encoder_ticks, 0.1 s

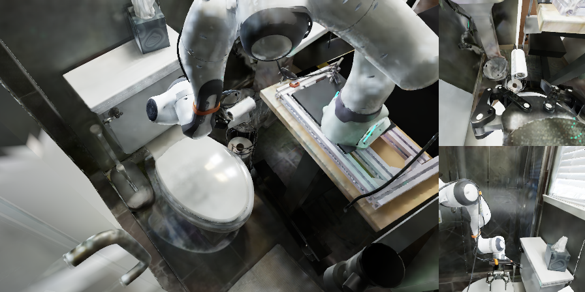R joints -18 56 -17 -110 -20 122 -22, 256 -327 290, -76 -10 -64, -13 99 1, 91. Camera 601 274 1161, -26 -46 -85, -87 48 0
1845,2680,1859,800,1821,3440,1796,91

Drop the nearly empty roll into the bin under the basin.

1838,2688,1846,766,1810,3491,1798,91
